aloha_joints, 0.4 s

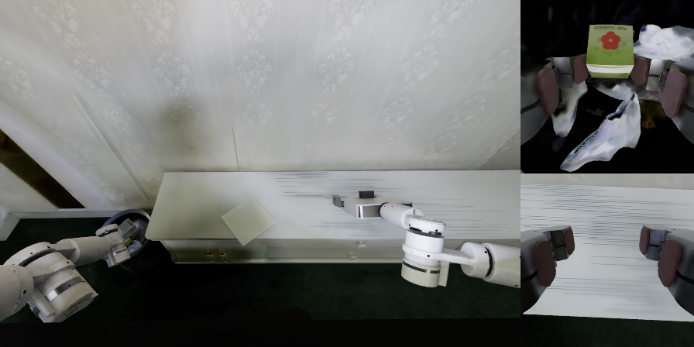R joints 128 -53 8 110 3 -72 -99, 585 -336 97, 64 0 -77, 0 -100 0, 101. L joints -115 -84 135 -4 19 21 -113, 570 691 -245, 29 37 -88, 80 -60 1, 54. Torso joints 121. Base. Camera 62 -3 911, 63 1 -78, -1 -100 -2
[-2.013, -1.472, 2.352, -0.063, 0.328, 0.359, -1.969, 0.53, 2.236, -0.923, 0.137, 1.913, 0.053, -1.264, -1.731, 1.00, 0.121, 0.000, 0.000, 0.000]

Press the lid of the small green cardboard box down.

[-2.008, -1.465, 2.418, -0.065, 0.277, 0.355, -1.982, 0.52, 2.237, -0.923, 0.138, 1.916, 0.055, -1.266, -1.732, 1.00, 0.120, 0.000, 0.000, 0.000]
